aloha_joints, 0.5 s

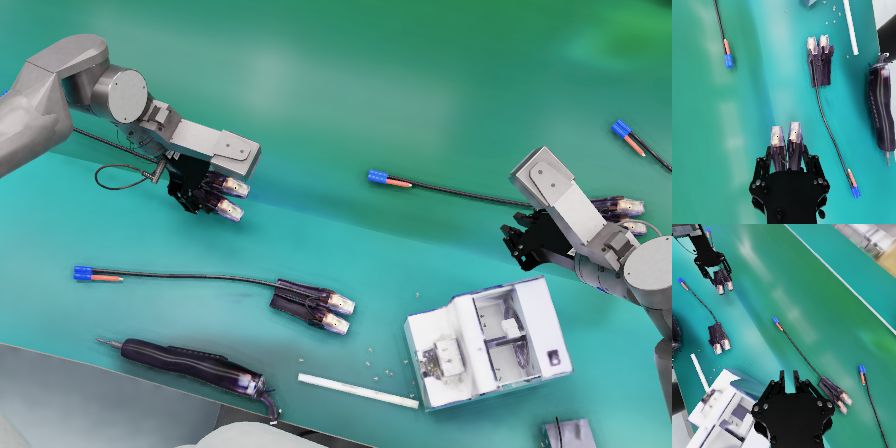R joints 28 50 -19 -119 4 67 65, 425 -164 184, 37 47 -80, 84 -54 7, 15. L joints -105 57 126 -92 -34 10 -60, 413 242 76, -6 -34 -94, -99 15 1, 54. Camera 108 -16 1061, 29 7 -95, 25 -97 0
[-1.824, 0.996, 2.193, -1.597, -0.595, 0.171, -1.052, 0.77, 0.484, 0.881, -0.339, -2.076, 0.077, 1.177, 1.130, 0.21]

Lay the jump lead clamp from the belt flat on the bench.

[-1.870, 1.194, 2.232, -1.750, -0.573, 0.293, -1.000, 0.52, 0.774, 0.878, -0.697, -2.068, 0.139, 1.183, 1.163, 0.19]
